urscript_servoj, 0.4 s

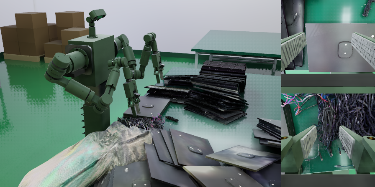R joints 145 -111 21 94 37 -124 -85, 331 -71 108, 24 -3 -97, -11 -99 0, 43. L joints -124 -121 116 -124 38 154 -2, 379 315 213, 21 0 -98, 0 -100 0, 82. Camera 944 -1676 871, -32 88 -34, 94 34 0
servoj([2.5320, -1.9297, 0.3711, 1.6382, 0.6540, -2.1556, -1.4814]) # right
rq_move(126) # right
servoj([-2.1634, -2.1174, 2.0189, -2.1651, 0.6594, 2.6822, -0.0405]) # left
rq_move(9) # left

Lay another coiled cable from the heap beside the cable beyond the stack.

servoj([2.5078, -1.9019, 0.3388, 1.6336, 0.6431, -2.1115, -1.4991]) # right
rq_move(140) # right
rq_move(1) # left
